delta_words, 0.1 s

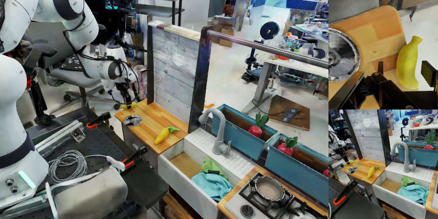R -210 708 1022, 8 100 4, -40 0 92, 56. Camera 743, 0 59 81, 100 0 0

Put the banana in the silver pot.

R right 5 down 17 away 10 tipaway 2 cw 1
